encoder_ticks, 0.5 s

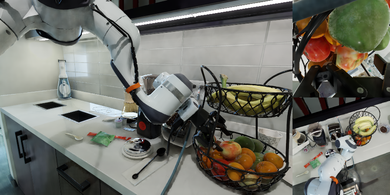R joints -2 42 -40 -105 -60 168 149, 584 -489 128, 18 -74 -65, 82 -26 51, 74. Camera 13 -479 402, 84 49 -22, 51 -86 3
2025,2527,1588,859,1368,3963,3744,74

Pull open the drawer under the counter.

2216,2408,1456,690,1362,3945,3767,75
